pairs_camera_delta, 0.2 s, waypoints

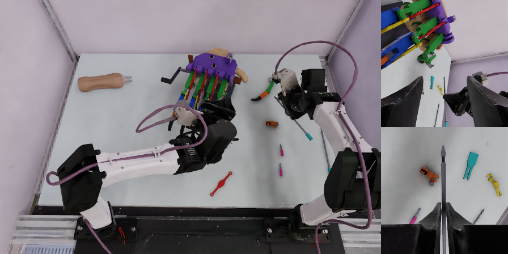R 342 -57 981, -13 -10 99, 84 -54 6, 6. L 89 -60 841, 3 -76 64, 41 -58 -70, 62. Camera 958, -1 -51 -86

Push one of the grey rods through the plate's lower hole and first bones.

R: position x=-54 y=-39 z=-25 rotation rx=+4.7 ry=-3.7 rz=-22.9 grip=-6 | L: position x=+0 y=+0 z=+0 grip=+1
